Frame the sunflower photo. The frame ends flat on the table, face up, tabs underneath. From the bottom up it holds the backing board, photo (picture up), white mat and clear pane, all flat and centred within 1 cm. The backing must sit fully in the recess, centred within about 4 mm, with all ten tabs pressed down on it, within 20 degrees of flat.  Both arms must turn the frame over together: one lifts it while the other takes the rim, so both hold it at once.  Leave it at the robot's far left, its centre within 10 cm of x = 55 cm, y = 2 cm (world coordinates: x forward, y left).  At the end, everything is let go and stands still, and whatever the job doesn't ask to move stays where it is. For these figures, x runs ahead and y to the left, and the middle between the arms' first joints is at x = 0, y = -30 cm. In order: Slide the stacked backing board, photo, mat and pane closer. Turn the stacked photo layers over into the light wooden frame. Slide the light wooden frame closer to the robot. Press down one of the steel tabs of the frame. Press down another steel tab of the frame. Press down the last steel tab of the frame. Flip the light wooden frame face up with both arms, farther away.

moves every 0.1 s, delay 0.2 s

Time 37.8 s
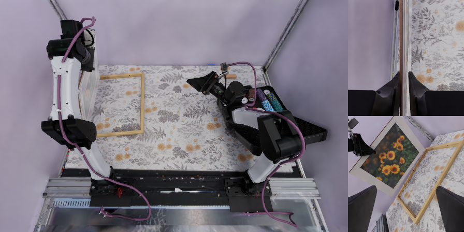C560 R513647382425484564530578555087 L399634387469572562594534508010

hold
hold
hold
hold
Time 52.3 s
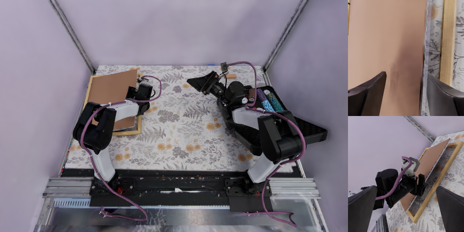C560 R513647381424484564530578555088 L433696389454552572582556512056

L513516485490500502500
L509516486490499503500
L505518486490498504500
L505521484489498505500
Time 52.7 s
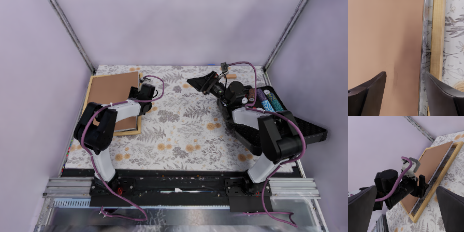C560 R513647381424484564530578555088 L437695389456553573584554512056

L507524482488499505500
L509527481487499505500
L505529481487499506500
L502529481486499506500
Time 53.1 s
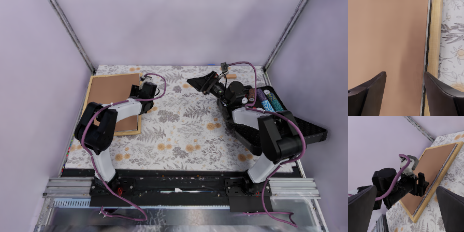C560 R513647381424484563530578555088 L439693390456551573584553514056

L499529481486499506500
L498528481487499506500
L498527482487499506500
L498527482487499506500
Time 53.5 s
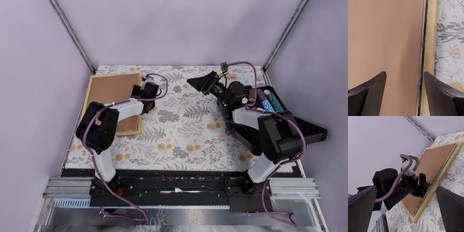C560 R513647381424484564530578555088 L441694390456552573584553513056

L498525482488500505500
L497518484490500504500
L496509488493500503500
L495505491495500502500
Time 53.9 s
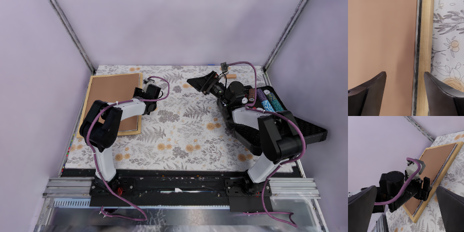C560 R513647381424484564530578555088 L441699387454555570582556510056

L496503494497500502500
L498502497
L499501498
hold
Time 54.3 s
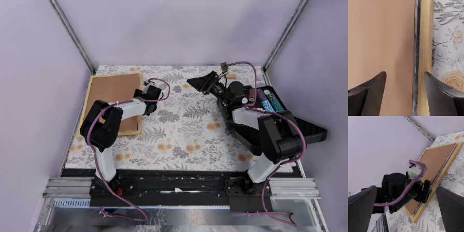C560 R513647381424484563530578555088 L441700385453557567581558508056

hold
L497503499500500493500
L495506499501500485500
L493508500501500478500
L493507501502501472500
L495509501501501477500
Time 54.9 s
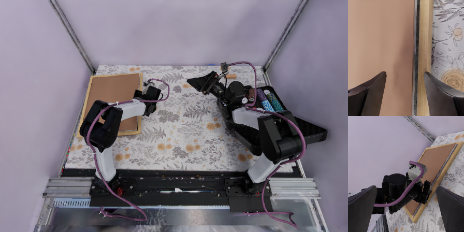C560 R513647381424484563530578555088 L440701385455559567583555508056

L500511501501502484500
L504511501500503490500
L505513500500503493500
L501512499499503494500
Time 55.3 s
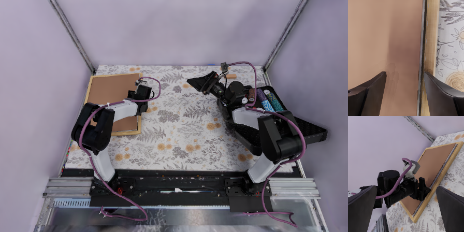C560 R513647381424484563530578555088 L437702385463564568591540511056

L497513498498503495500
L494512496497502495500
L491512495496502496500
L489512494496502497500
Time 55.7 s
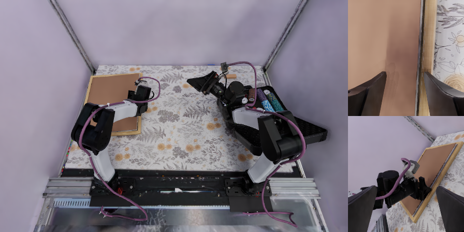C560 R513647381424484563530578555088 L437702386465563570592538512056

L487512493496503497500
L486512492495503498500
L485512492495503499500
L486512491494502500500
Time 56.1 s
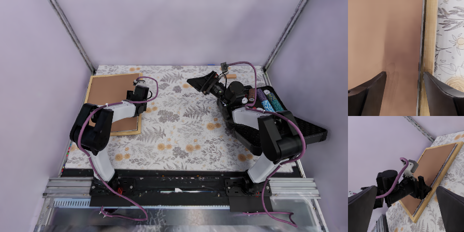C560 R513647381424484563530578555088 L436703387468563571593534512056

L486512491494501501500
L487512491494501502500
L487512491494501502500
L486512491494501502500
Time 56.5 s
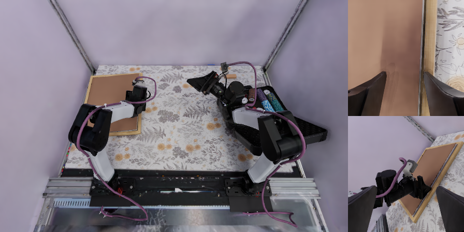C560 R513647381424484563530578555088 L436703387470563572594532511056

L486512491494501502500
L487511491494500502500
L487511491494500503500
L487511490494499503500
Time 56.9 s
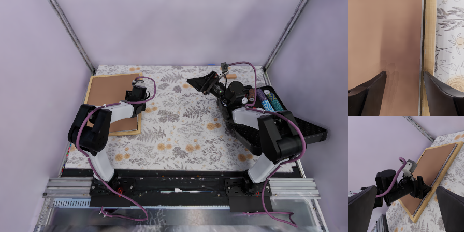C560 R513647381424484563530578555088 L436703387471563572594532510056

L487511490494499503500
L486514486492498504500
L485517483491497505500
L485518483490497505500
L484514486492497505500
L483510488494496505500
L482509489495496505500
L481508490495496505500
L480508490495496505500
L479508490495496505500
L479508490495496505500
L478508490495496505500
L478508490495496505500
L480508490495497505500
L481508490495497505500
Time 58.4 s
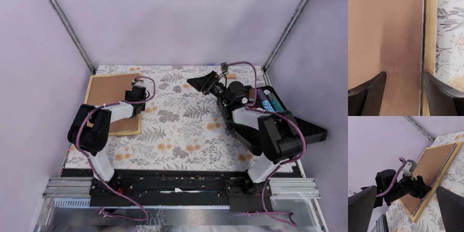C560 R513647381424484563530578555088 L436703387471563572594532510056

L482508489495497505500
L482508489495497505500
L482508489495497505500
L482508489495497505500
L482508489495497505500
L482507491495497505500
L482505491495497505500
L481504492495497505500
L480503493495497505500
L478503493495497505500
L477503493495497505500
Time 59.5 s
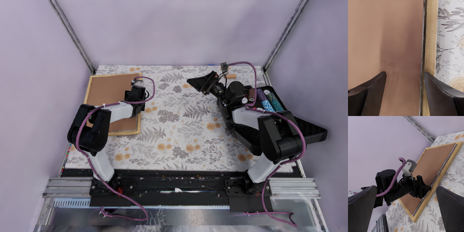C560 R513647381424484563530578555088 L435703387471563572594531511056

L478503493495498505500
L485502495496499503500
L494500497
L495500497
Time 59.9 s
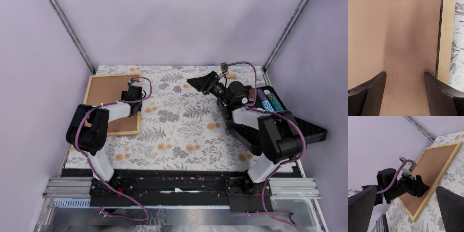C560 R513647381424484563530578555088 L430703386467565569593535512056

L495500497
L495500497
L495500497
L496500497
L498500498
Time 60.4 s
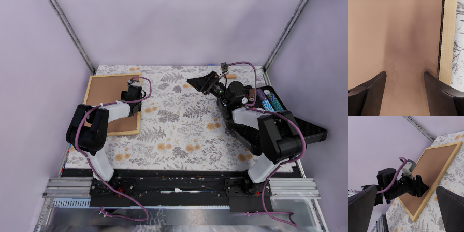C560 R513647381424484563530578555088 L429703386466565568593535512056

L499500498
hold
hold
hold
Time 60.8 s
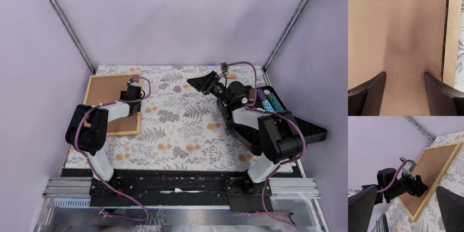C560 R513647381424484563530578555088 L428703385466565568592536512056

hold
hold
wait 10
R517504484496503491489 L500480499
R534508468493506483489 L500461497
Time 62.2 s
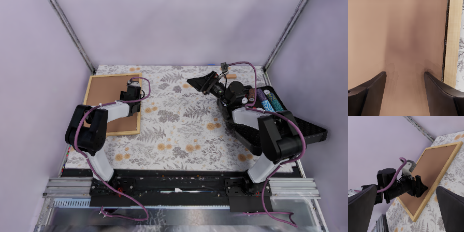C560 R513647381424484563530578555088 L428703385466566567592537511056

R550509452490508475481 L498458488497512499500
R558506449490509471488 L498458485495524498500
R558518449487509468481 L497471478491537497500
R556539449480510466488 L496490467486546499500
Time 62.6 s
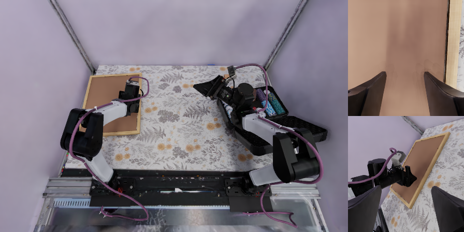C560 R525642370428497569546573551067 L427695380472569567594535503056

R556550448475510466481 L500505460482552499500
R558547446475510466488 L505509458481557499500
R560536445478510466481 L507507458482559497495
R561529442480510466488 L508505456482560496495
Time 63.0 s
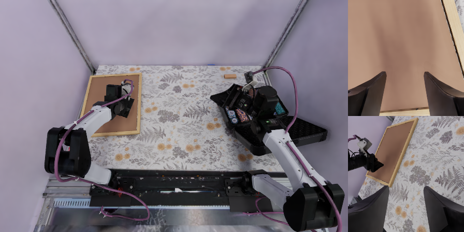C560 R539647357437522575567563538048 L423693370495578562589531468056

R560527440480509466481 L508504455482560496494
R560527438480509466488 L508500456483561495500
R561525437480509466481 L507498461485561493495
R561524436480509466488 L506503459483560493500
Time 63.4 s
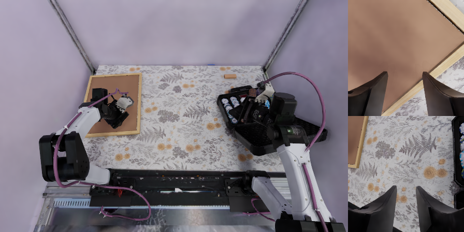C560 R557652342458549576588544520026 L421696355523589539562517424051

R561521435480508467481 L507515466487546493500
R560518435481508467488 L509523475492531494500
R542513452485504476495 L508517487497518494500
R522507469489499485500 L507511494499510495500
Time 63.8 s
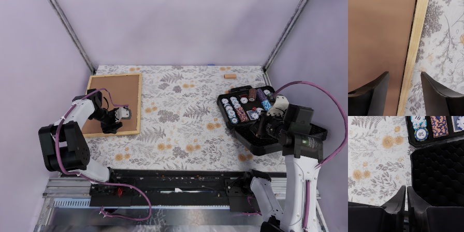C560 R576658326486569571599517503003 L420698345538592509519501402047

R506502485493496493500 L505505500500505496500
R503499493496497496500 L505503501500503496500
R502498497497498498500 L505503501499502496500
R502497498 L505502501499501496500
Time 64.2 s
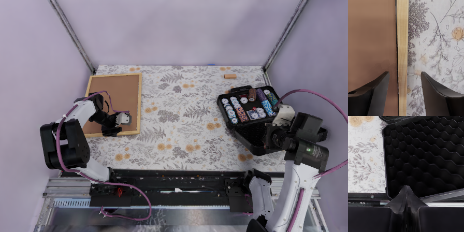C560 R583661317499576565600501500000 L421701342540592503509500400047

R501497499 L504502501499501497500
R501498500 L503500502
L501499503
L500498503
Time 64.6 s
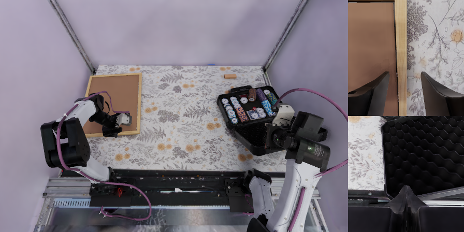C560 R584660316499577564600500502000 L422702342542591502507499400047

L499498503
L499498503
L499498503
L499498503
L499498503
L499499502
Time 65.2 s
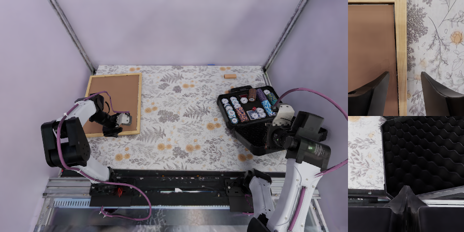C560 R584660316499577563600500502000 L422702342543590502507499400047

hold
hold
hold
L499507500500500500494
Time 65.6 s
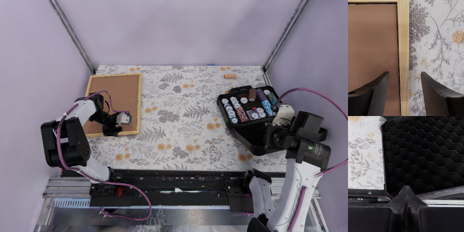C560 R584660316499577563600500502000 L422702343543590503507500400047

L499512501500500500494
L499513501499500500495
L500515499
L500515496
L500513495
